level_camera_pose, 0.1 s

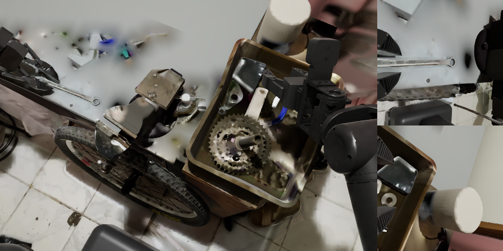R 229 679 354, -13 68 72, 99 9 9, 61. L -390 820 395, 64 71 -29, -41 0 -91, 25. Camera 1569, 1 95 31, 100 -1 0
R557670338487568572599509509061 L403705349564571471459500409025

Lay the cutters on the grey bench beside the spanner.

R560678337497574567599509494062 L403705349564571471459500409026
